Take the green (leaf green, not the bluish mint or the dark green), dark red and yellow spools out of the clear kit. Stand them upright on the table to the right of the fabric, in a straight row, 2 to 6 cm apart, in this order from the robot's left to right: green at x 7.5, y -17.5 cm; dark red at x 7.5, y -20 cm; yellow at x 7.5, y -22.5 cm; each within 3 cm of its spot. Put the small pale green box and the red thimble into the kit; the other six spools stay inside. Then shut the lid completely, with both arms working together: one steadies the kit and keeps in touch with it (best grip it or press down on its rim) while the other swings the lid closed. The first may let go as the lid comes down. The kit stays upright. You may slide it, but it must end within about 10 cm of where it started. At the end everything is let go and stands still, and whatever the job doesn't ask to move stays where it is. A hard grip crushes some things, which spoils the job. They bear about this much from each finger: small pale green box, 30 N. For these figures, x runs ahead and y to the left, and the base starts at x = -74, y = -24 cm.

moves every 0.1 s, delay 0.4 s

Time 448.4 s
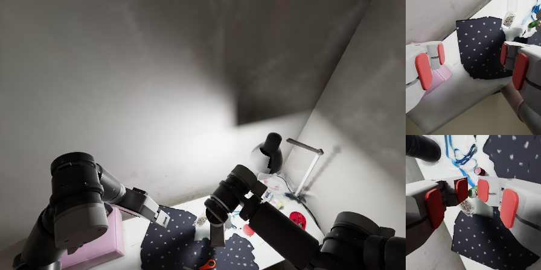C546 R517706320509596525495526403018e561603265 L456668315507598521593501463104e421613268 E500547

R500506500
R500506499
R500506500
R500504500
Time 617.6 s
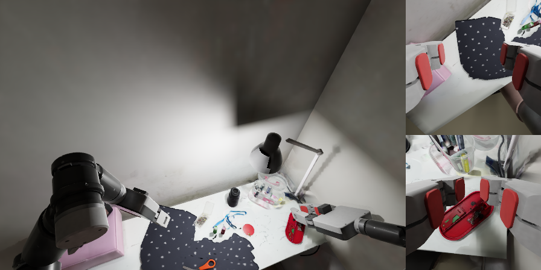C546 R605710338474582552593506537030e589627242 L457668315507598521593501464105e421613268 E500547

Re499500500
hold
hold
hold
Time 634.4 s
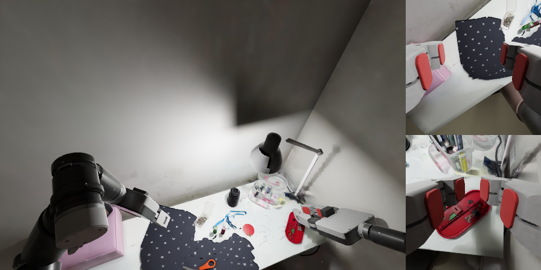C546 R607710337474580555592504538030e587627242 L457668315507598521593501464105e421613268 E500547

hold
hold
hold
hold
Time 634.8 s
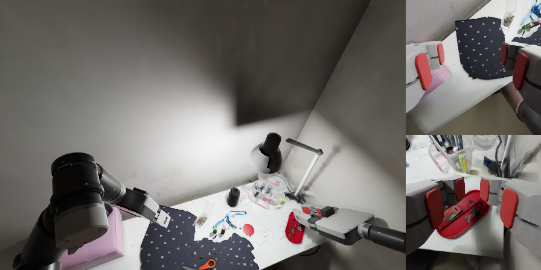C546 R607710337474580555592504538030e587627242 L457668315507598521593501464106e421613268 E500547

hold
hold
hold
hold
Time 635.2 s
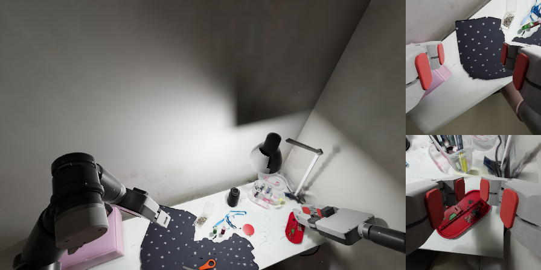C546 R607710337474580555592504538030e587627242 L457668315507598521593501464105e421613268 E500547

hold
hold
hold
hold
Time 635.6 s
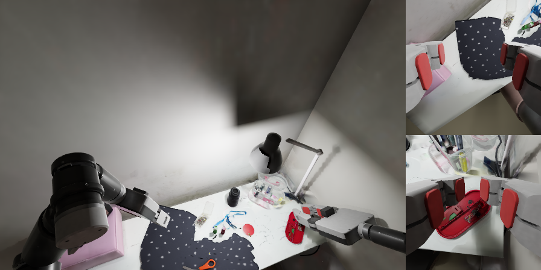C546 R607710337474580555592504538030e587627242 L457668315507598521593501464105e421613268 E500547

hold
hold
hold
hold
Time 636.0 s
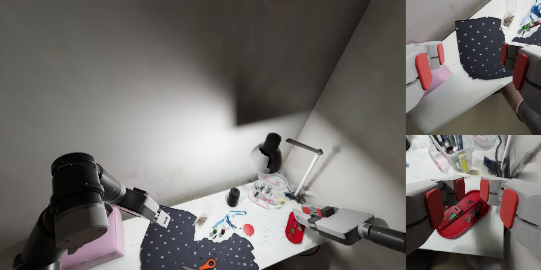C546 R607710337474580555592504538030e587627242 L457668315507598521593501464106e421613268 E500547

hold
hold
hold
hold
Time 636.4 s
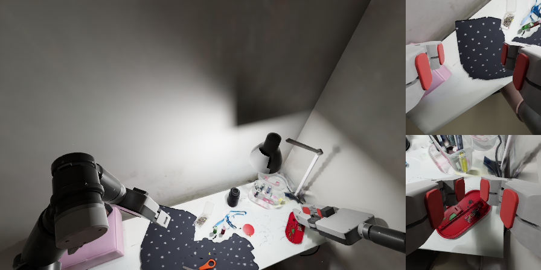C546 R607710337474580555592504538030e587627242 L457668315507598521593501464105e421613268 E500547

hold
hold
hold
hold
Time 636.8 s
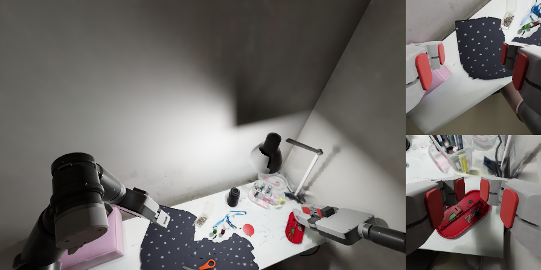C546 R607710337474580555592504538030e587627242 L457668315507598521593501464104e421613268 E500547

hold
hold
R501502501499502500500
R501503503499504500500
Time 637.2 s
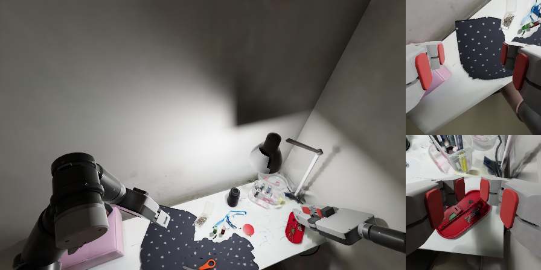C546 R607710337474580555592504538030e587627242 L457668315507598521593501464105e421613268 E500547

R500504504499506501500e501501492
R501506505498507501500e503501490
R501505502498504500500
R501504503498504500500
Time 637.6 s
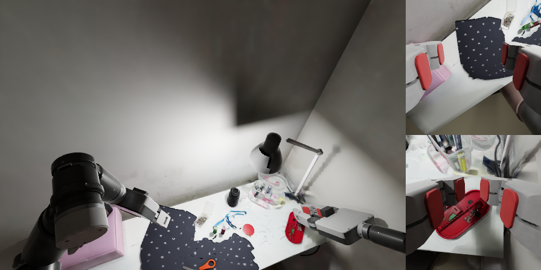C546 R607710338475580555593504536030e587627242 L457668315507598521593501464105e421613268 E500547

R501505505498505500500
R500504505499505500500e500500495
R500503503499504500500e503501492
R500503502498503500500
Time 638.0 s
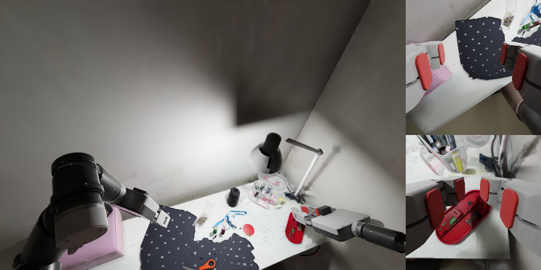C546 R608713339479581555596506528030e586627240 L457668315507598521593501464104e421613268 E500547

R501503503499504500500
R500502503499504500500
R499503502499503501500
R500502503499503500500e501500498
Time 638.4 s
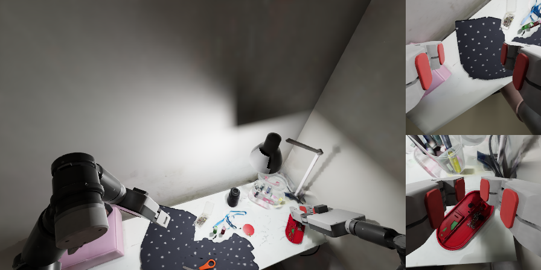C546 R607715341483582554598507521030e585627240 L457668315507598521593501464105e421613268 E500547

R500502502499503500500e501500497
R499502501499502500500
R500501501
R500501502500502500500
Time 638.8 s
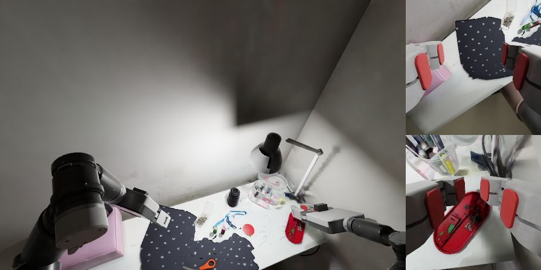C546 R608716342486583554599507515030e583626241 L457668315507598521593501464105e421613268 E500547

R501502502500503500500
R500502501
R499501501499502500500
R500501502
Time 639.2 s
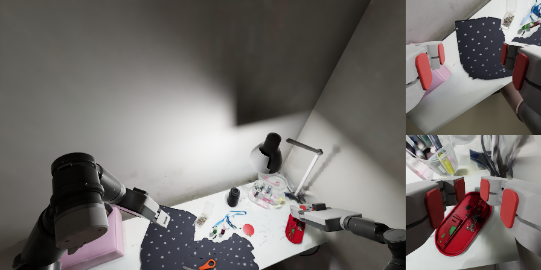C546 R609717343488584553599507512030e583626241 L457668315507598521593501464104e421613268 E500547

R500501502499502501500
hold
R500500501
R500501502500502500500
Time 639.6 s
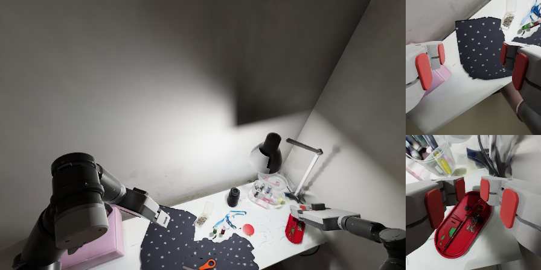C546 R609718343490585553599507508030e581626242 L457668315507598521593501464105e421613268 E500547

R500502502
R499501501499501500500
hold
hold
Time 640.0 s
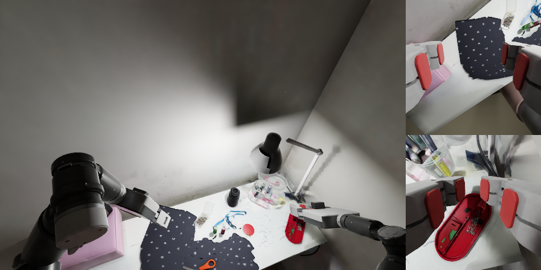C546 R609718344491585552600507506030e581625243 L457668315507598521593501464105e421613268 E500547

hold
hold
hold
hold
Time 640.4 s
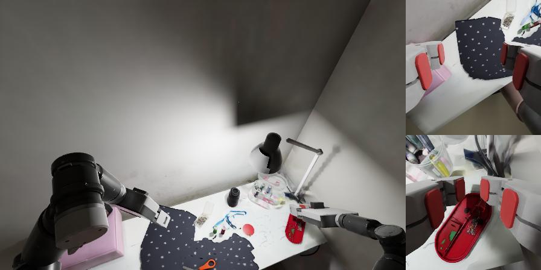C546 R609719344492585552600507504030e580625243 L457668315507598521593501464104e421613268 E500547

hold
hold
hold
hold
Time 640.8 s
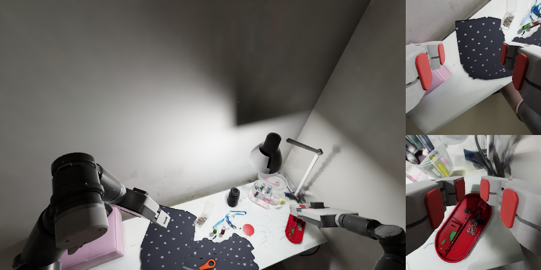C546 R609719344492585552600507504030e580625243 L457668315507598521593501464105e421613268 E500547

hold
hold
hold
hold
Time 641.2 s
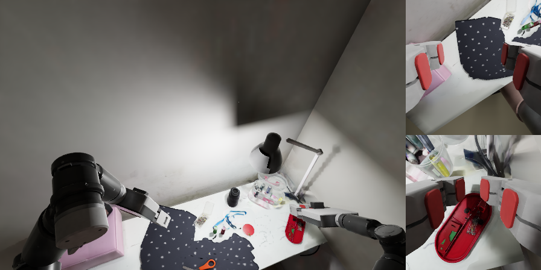C546 R609719344492585552600507504030e580625243 L457668315507598521593501464105e421613268 E500547

hold
hold
hold
hold
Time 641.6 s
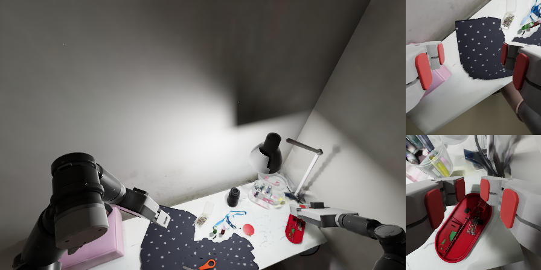C546 R609719344492585552600507504030e580625243 L457668315507598521593501464105e421613268 E500547

hold
hold
hold
hold
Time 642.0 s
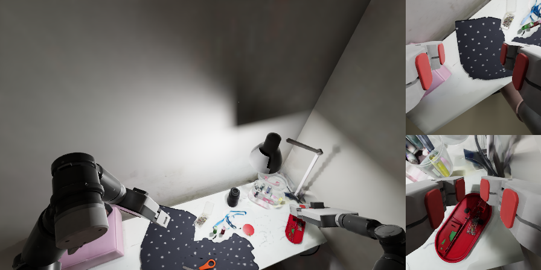C546 R609719344492585552600507504030e580625243 L457668315507598521593501464105e421613268 E500547

hold
hold
hold
hold
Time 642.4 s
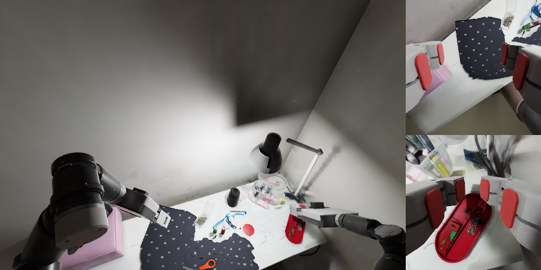C546 R609719344492585552600507504030e580625243 L457668315507598521593501464105e421613268 E500547

hold
hold
hold
hold
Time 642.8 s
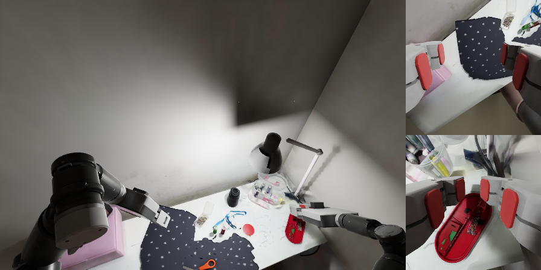C546 R609719344492585552600507504030e580625243 L457668315507598521593501464104e421613268 E500547

hold
hold
hold
hold
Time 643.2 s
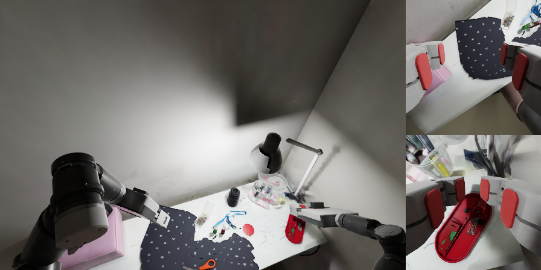C546 R609719344492585552600507504030e580625243 L457668315507598521593501464105e421613268 E500547

hold
hold
hold
hold
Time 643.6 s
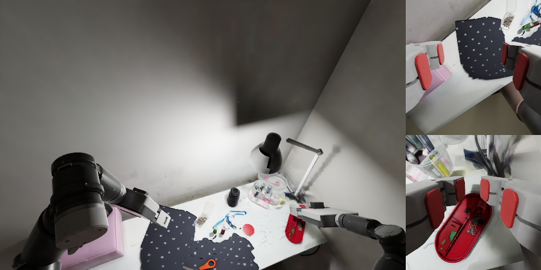C546 R609719344492585552600507504030e580625243 L457668315507598521593501464105e421613268 E500547

hold
hold
hold
hold
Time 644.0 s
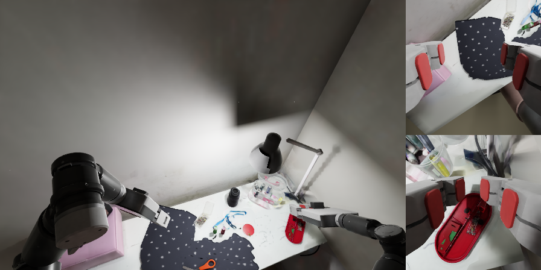C546 R609719344492585552600507504030e580625243 L457668315507598521593501464104e421613268 E500547

hold
hold
hold
hold
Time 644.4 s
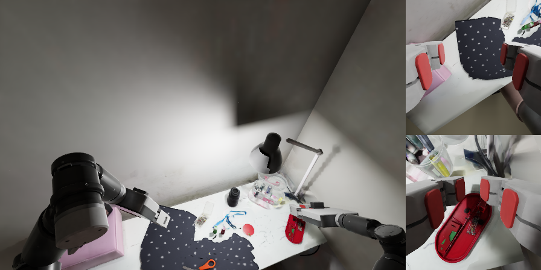C546 R609719344492585552600507504030e580625243 L457668315507598521593501464105e421613268 E500547

hold
hold
hold
hold
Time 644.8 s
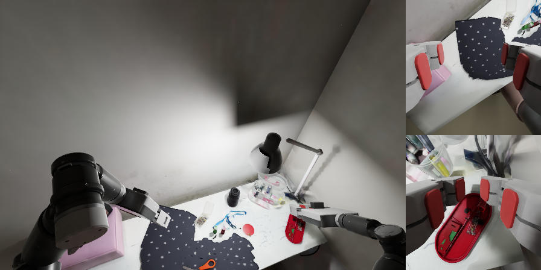C546 R609719344492585552600507504030e580625243 L457668315507598521593501464105e421613268 E500547

hold
hold
hold
hold
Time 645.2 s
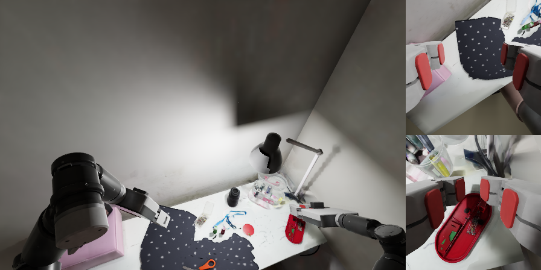C546 R609719344492585552600507504030e580625243 L457668315507598521593501464104e421613268 E500547

hold
hold
hold
hold
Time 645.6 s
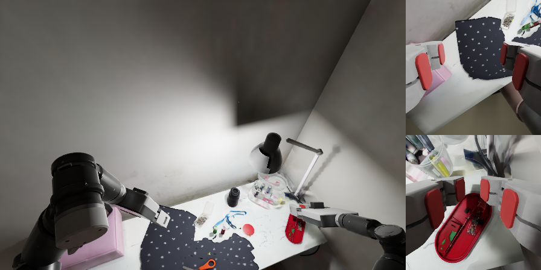C546 R609719344492585552600507504030e580625243 L457668315507598521593501464105e421613268 E500547

hold
hold
hold
R500503500
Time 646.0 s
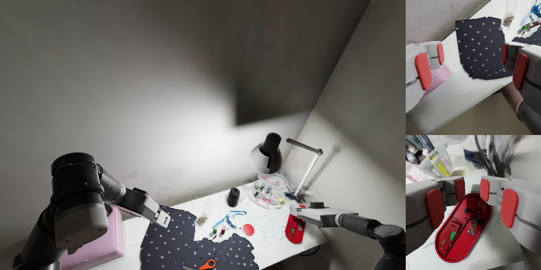C546 R609719344492585552600507504030e580625243 L457668315507598521593501464106e421613268 E500547

R500506500
R500503500
R500502499
R499504498
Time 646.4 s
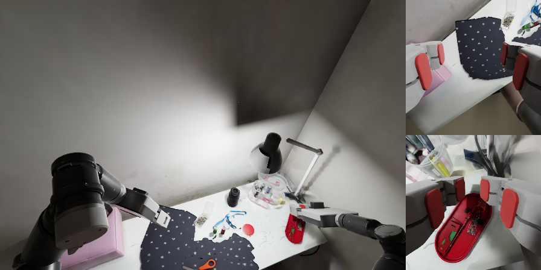C546 R609719344492585552600507504030e580625243 L457668315507598521593501464105e421613268 E500547

R499503499
R499501498
R498500497
R498500497
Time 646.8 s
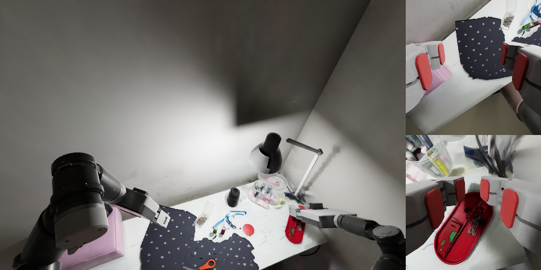C546 R609721344492585551600507504030e580625243 L457668315507598521593501464105e421613268 E500547

R498500497
R499500497
R499500497
R499500497
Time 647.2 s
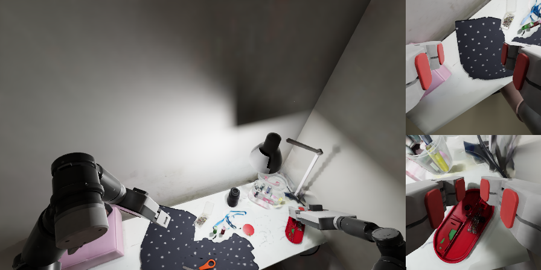C546 R609722343492586551600507504030e580625242 L457668315507598521593501464106e421613268 E500547

hold
R499500499
R499500499
R499500498
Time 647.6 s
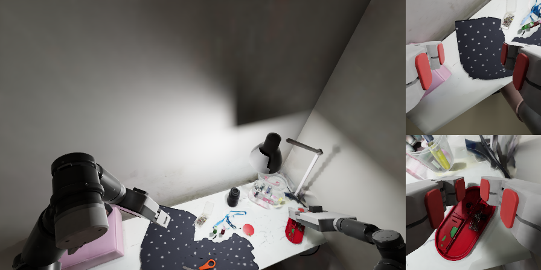C546 R608722342492586551600507504030e579625241 L457668315507598521593501464105e421613268 E500547

R499500498
R499500498
R499500498
R499500498
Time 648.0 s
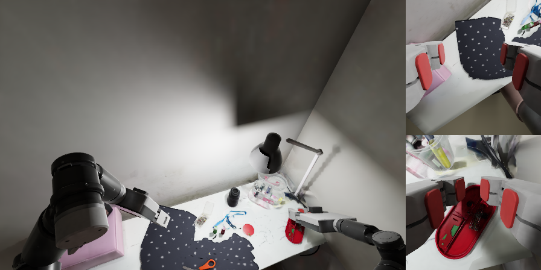C546 R608722341492586551600507504030e579625241 L457668315507598521593501464105e421613268 E500547

R499500497
R499500497
hold
hold
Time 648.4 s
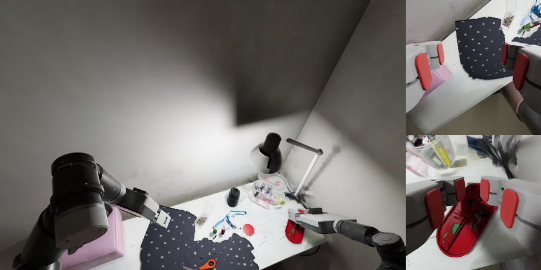C546 R607722340492586551600507504030e579625240 L457668315507598521593501464105e421613268 E500547

hold
hold
hold
hold
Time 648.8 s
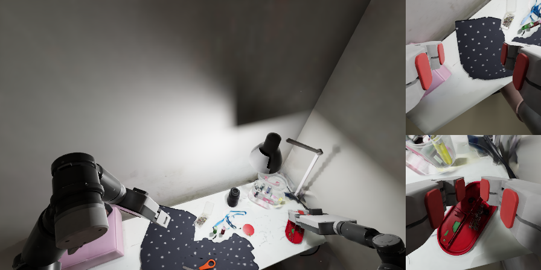C546 R607722339492586551600507504030e578625239 L457668315507598521593501464105e421613268 E500547

hold
hold
hold
hold
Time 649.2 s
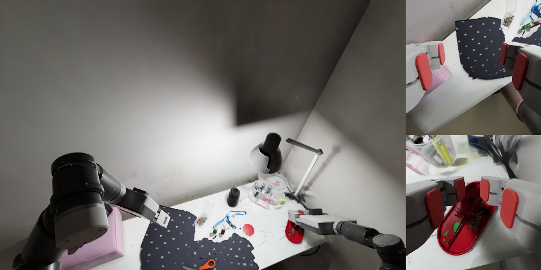C546 R607722339492586551600507504030e578625239 L457668315507598521593501464105e421613268 E500547

hold
hold
hold
hold
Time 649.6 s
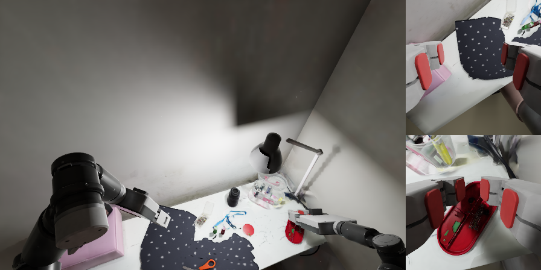C546 R607722339492586551600507504030e578625239 L457668315507598521593501464106e421613268 E500547

hold
hold
hold
hold
